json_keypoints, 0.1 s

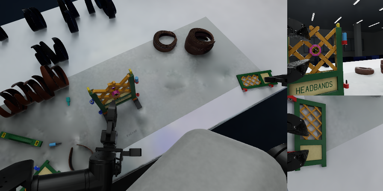R 258 -770 56, 49 -15 -86, -30 -95 -1, 32. L 437 26 182, 87 -50 2, 4 4 -100, 44. Camera 165 21 872, 34 -17 -93, -44 -90 0
{"right": {"points": [199.4, -752.0, 159.2, 265.5, -744.6, 55.9, 249.8, -794.6, 55.6]}, "left": {"points": [332.9, 85.9, 180.3, 438.3, 27.4, 150.6, 435.7, 25.2, 214.3]}}

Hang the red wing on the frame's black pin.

{"right": {"points": [200.6, -751.9, 155.7, 266.1, -744.7, 52.0, 250.6, -794.5, 51.9]}, "left": {"points": [332.8, 85.9, 180.5, 438.2, 27.5, 150.6, 435.7, 25.2, 214.3]}}
